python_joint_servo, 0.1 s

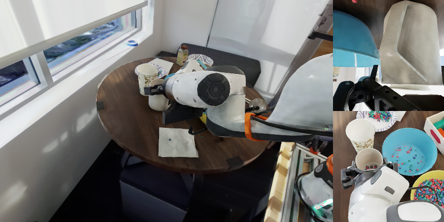R joints -87 -53 101 -135 -16 179 83, 637 97 82, 69 -45 -56, 54 84 -1, 88. Camera 317 584 471, 38 -66 -65, -81 -57 12
arm.servo_j([-1.514, -0.921, 1.755, -2.361, -0.276, 3.129, 1.455])
arm.gripper.move(0.088)

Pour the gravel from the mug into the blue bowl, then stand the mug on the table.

arm.servo_j([-1.518, -0.925, 1.755, -2.362, -0.276, 3.146, 1.456])
arm.gripper.move(0.048)
